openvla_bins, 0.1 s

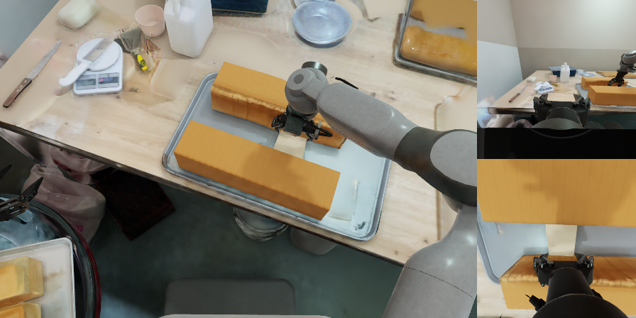R 166 -70 1028, 7 26 96, -95 -29 15, 89. L -490 32 778, 36 -69 62, 93 32 -18, 89. Camera 935, 0 -43 -90

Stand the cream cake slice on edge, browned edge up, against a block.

128 130 130 128 128 128 255 128 128 128 128 128 128 255
